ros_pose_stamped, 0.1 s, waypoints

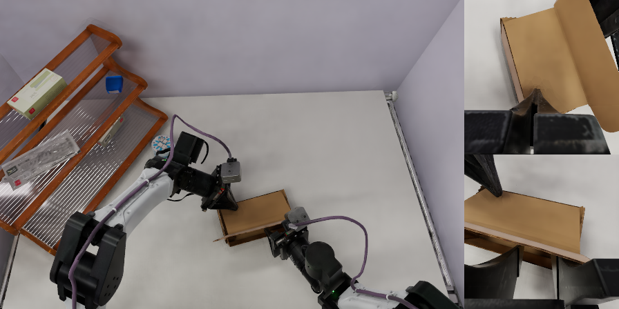R 297 -115 56, 84 46 -29, 48 -87 0, 43. L 346 -15 82, -21 -87 -44, -95 9 29, 0. Camera 58 13 918, 46 -3 -89, -4 -100 1
right_pose: {position: {x: 0.2965, y: -0.1148, z: 0.0562}, orientation: {x: -0.777, y: -0.202, z: -0.578, w: 0.148}}
right_gripper: {position: 0.0431}
left_pose: {position: {x: 0.3458, y: -0.0147, z: 0.0824}, orientation: {x: 0.625, y: -0.573, z: 0.256, w: 0.463}}
left_gripper: {position: 0.0000}

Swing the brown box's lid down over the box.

right_pose: {position: {x: 0.2915, y: -0.1146, z: 0.0712}, orientation: {x: -0.770, y: -0.183, z: -0.594, w: 0.144}}
right_gripper: {position: 0.0298}
left_pose: {position: {x: 0.3417, y: -0.0185, z: 0.0884}, orientation: {x: 0.624, y: -0.577, z: 0.263, w: 0.456}}
left_gripper: {position: 0.0006}
